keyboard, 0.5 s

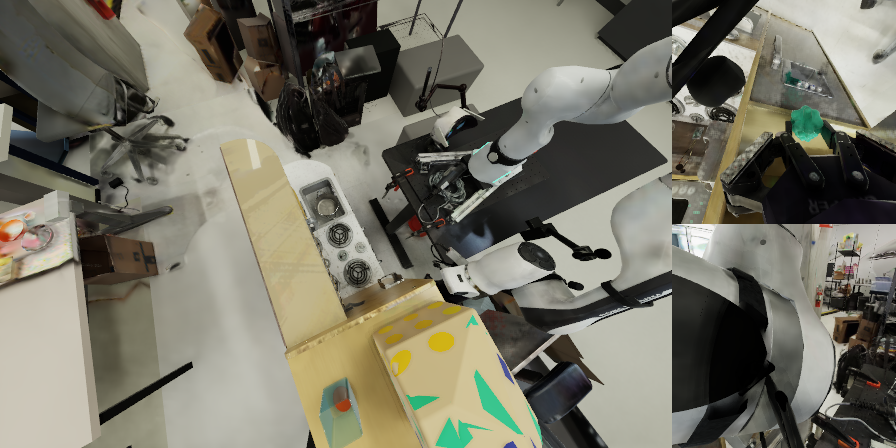R 298 691 -76, -34 87 -35, 71 -1 -71, 41. Camera 986, -1 96 27, 100 1 0

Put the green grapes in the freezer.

> a16 r1 s41 k5 q7 j5 x40
